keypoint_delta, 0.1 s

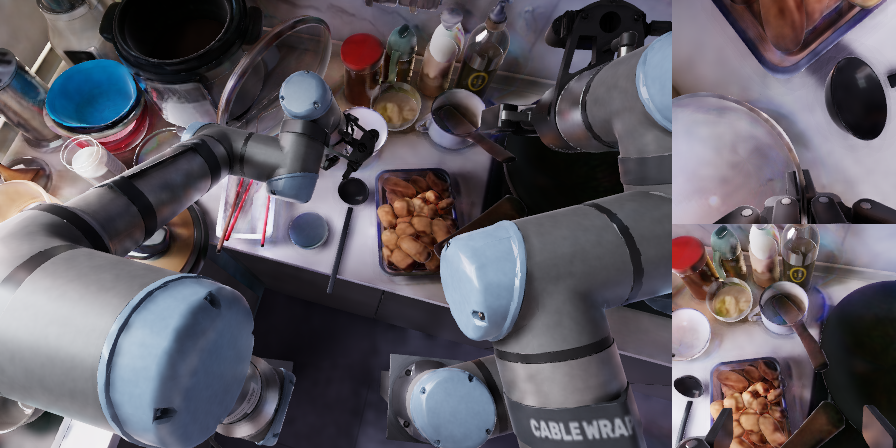R 238 480 306, 4 89 46, 100 0 -10, 88. L -18 797 457, 17 96 23, -56 29 -78, 6. Camera 904, -4 94 34, 100 5 0

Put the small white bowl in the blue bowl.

L495433465499498504490502497
